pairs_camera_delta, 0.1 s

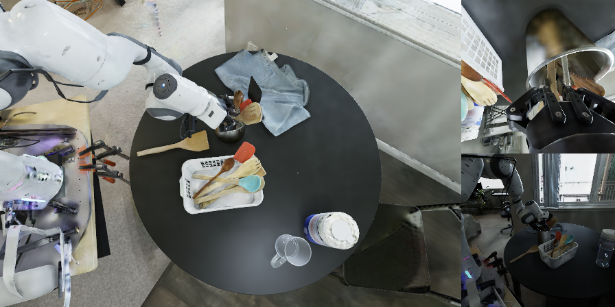R 17 -130 862, 53 12 84, 1 -99 13, 23. Camera 938, 0 -29 -96

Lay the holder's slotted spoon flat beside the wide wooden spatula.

position x=-2 y=-2 z=-10 rotation rx=+0.0 ry=-0.2 rz=+0.0 grip=-23
